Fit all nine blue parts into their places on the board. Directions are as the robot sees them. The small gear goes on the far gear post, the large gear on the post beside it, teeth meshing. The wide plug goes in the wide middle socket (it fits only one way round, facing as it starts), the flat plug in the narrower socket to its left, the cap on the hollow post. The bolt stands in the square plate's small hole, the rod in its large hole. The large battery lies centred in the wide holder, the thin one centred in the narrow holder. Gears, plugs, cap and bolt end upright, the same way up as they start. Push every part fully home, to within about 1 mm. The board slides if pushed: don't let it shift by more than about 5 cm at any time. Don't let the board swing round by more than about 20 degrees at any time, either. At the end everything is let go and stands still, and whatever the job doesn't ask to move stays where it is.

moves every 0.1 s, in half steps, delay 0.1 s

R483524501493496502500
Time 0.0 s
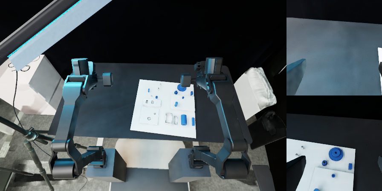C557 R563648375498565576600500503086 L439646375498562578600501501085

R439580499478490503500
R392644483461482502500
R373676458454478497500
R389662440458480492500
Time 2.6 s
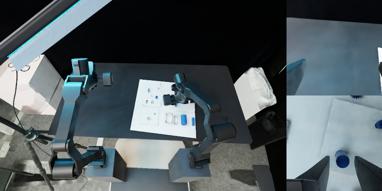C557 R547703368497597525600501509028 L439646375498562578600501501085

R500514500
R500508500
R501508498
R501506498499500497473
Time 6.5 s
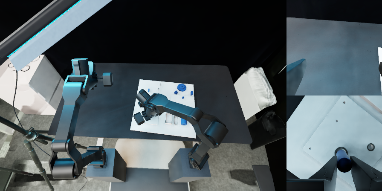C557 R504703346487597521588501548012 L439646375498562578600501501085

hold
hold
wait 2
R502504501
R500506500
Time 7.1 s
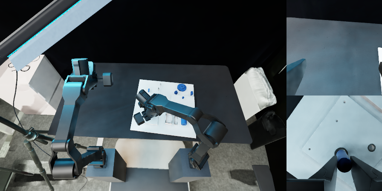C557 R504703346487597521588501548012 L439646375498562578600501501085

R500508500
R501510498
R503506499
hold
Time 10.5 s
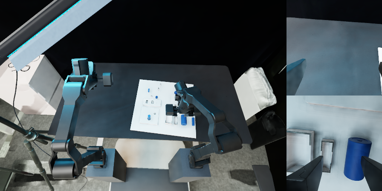C557 R552703344501600501600500493045 L439646375498562578600501501085

R521502488496510501500
R503502497
hold
hold
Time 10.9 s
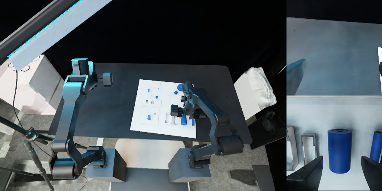C557 R557704341500600498599500486045 L439646375498562578600501501085

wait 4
R500510500
R500518500502498501500
R499522497
R498520499500496500500
R498518499
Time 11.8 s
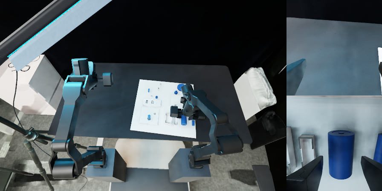C557 R557707341500600499599500487045 L439646375498562578600501501085

R499516497
R501512498
R500510500
R500504500500500500460
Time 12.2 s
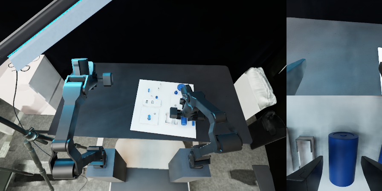C557 R556710341500600499599500488045 L439646375498562578600501501085

R501502498500500500460
R501500498500498500469
R501500498500500500472
R498500499500500500472
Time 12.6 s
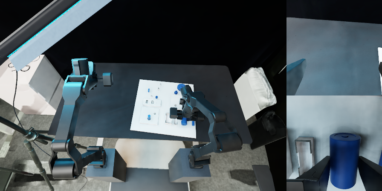C557 R556710341500600499599500488028 L439646375498562578600501501085

R498500499500500500472
R501488498
R501476498
R500470500
R500470500
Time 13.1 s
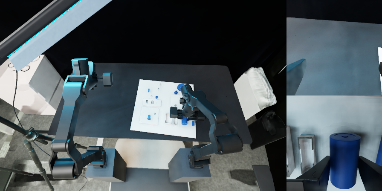C557 R556708341500600499599500488028 L439646375498562578600501501085

R499480502
R500494500
hold
hold
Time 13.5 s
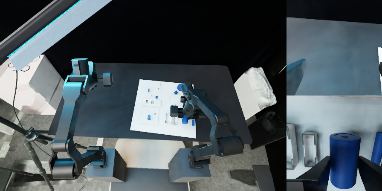C557 R556704341500600499599500488028 L439646375498562578600501501085

hold
R488498504
R456496513497502501490
R419494521
R399494519497506501490
R400494509
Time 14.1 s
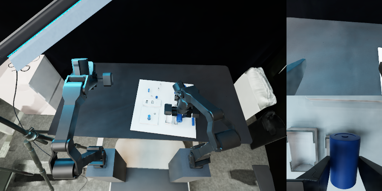C557 R546704344500600498599500487028 L439646375498562578600501501085

R430498502
R470500501
R496500501
hold
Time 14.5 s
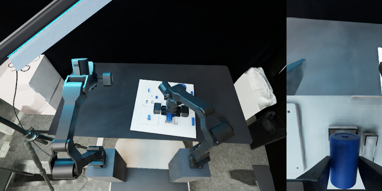C557 R534704345500600497599500486028 L439646375498562578600501501085

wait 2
R498504499
R500506500
R500508500
R500508500
